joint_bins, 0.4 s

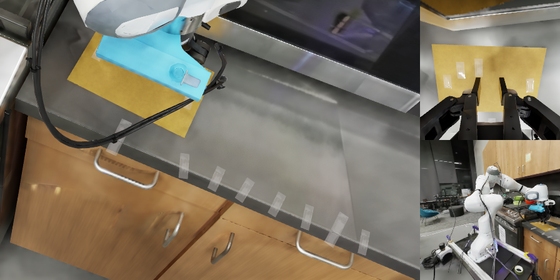R joints 51 51 -76 -129 71 130 -43, 500 -237 190, 13 -8 -99, -46 -89 2, 30. Camera 3 2 1008, 39 -33 -86, -13 -95 30

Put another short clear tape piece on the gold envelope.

128 118 119 112 117 126 96 87
